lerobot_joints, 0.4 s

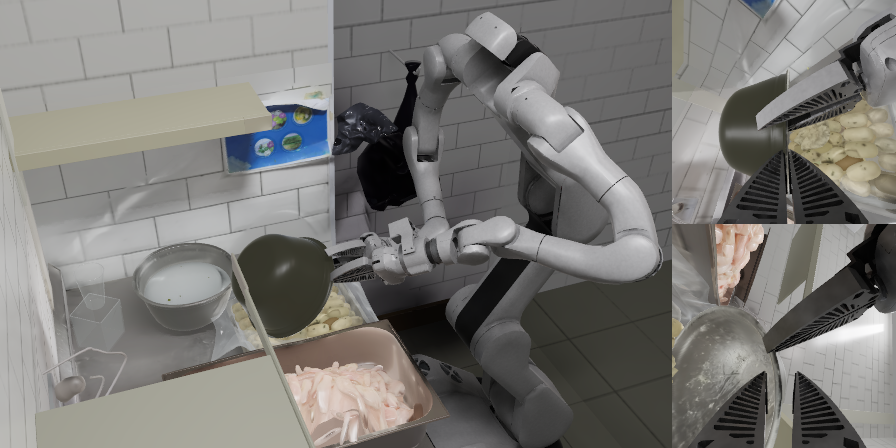R joints -50 -30 -80 -93 -68 -66 -47, 416 20 229, 88 33 35, -42 19 89, 35. L joints 89 60 12 -150 26 29 -11, 409 67 207, 74 -49 -46, -60 -19 -78, 4. Camera 897 1425 1345, -28 -78 -56, -94 34 0
{"right_j1.pos": -49.5, "right_j2.pos": -29.8, "right_j3.pos": -80.0, "right_j4.pos": -92.7, "right_j5.pos": -68.2, "right_j6.pos": -65.5, "right_j7.pos": -46.6, "right_grip.pos": 29, "left_j1.pos": 88.6, "left_j2.pos": 60.4, "left_j3.pos": 11.9, "left_j4.pos": -150.3, "left_j5.pos": 26.2, "left_j6.pos": 29.4, "left_j7.pos": -11.5, "left_grip.pos": 3}

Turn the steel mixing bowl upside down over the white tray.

{"right_j1.pos": -53.8, "right_j2.pos": -38.8, "right_j3.pos": -81.3, "right_j4.pos": -104.6, "right_j5.pos": -65.1, "right_j6.pos": -61.7, "right_j7.pos": -45.3, "right_grip.pos": 30, "left_j1.pos": 88.6, "left_j2.pos": 60.4, "left_j3.pos": 12.0, "left_j4.pos": -150.3, "left_j5.pos": 26.2, "left_j6.pos": 29.4, "left_j7.pos": -11.5, "left_grip.pos": 1}
